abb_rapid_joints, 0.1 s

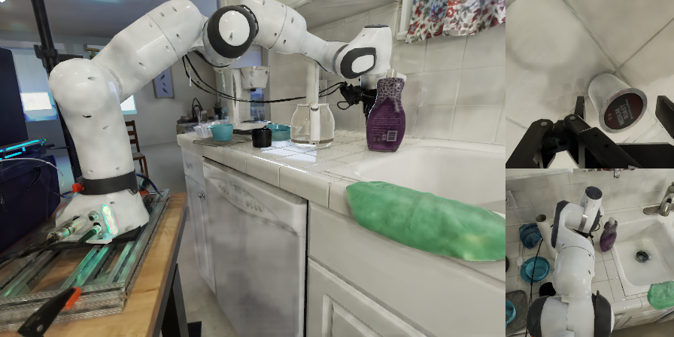R joints 14 56 -3 -53 20 126 17, 835 226 237, 24 29 -92, 18 92 34, 67. Camera 271 -621 375, 12 95 -28, 99 -14 -4
MoveAbsJ [13.7,56.3,-3.3,-52.7,20.1,125.5,17.1], vmax, fine, tool0;
g_MoveTo 66.6;

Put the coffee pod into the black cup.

MoveAbsJ [14.0,57.7,-3.4,-50.7,19.8,125.5,17.6], vmax, fine, tool0;
g_MoveTo 62.2;
